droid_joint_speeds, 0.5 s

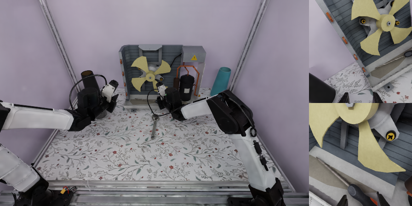R joints 38 134 87 31 16 -10, 536 -45 120, 90 34 -26, 40 -88 24, 37. L joints -32 89 43 34 -18 22, 413 194 219, 95 -25 -18, -30 -85 -42, 30. Camera -176 -38 661, 77 4 -64, 4 -100 -1

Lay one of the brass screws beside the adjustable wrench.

[0.08, 0.06, 0.06, 0.16, 0.34, 0.43, 0.59, -0.08, 0.30, 0.25, 0.11, -0.20, 0.00, 0.68]
